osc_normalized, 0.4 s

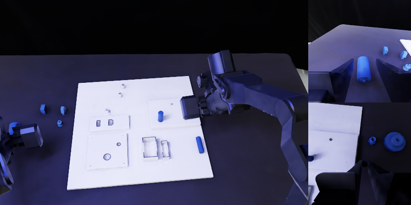R 411 -168 60, 49 9 -87, 18 -98 0, 10. L 343 394 63, 89 22 -40, 24 -97 1, 45. Camera -120 -2 713, 65 -1 -76, -1 -100 0

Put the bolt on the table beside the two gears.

[-0.023, -0.057, -0.151, 0.000, 0.000, -0.032, 0.92, 0.000, 0.000, 0.000, 0.000, 0.000, 0.000, -0.06]
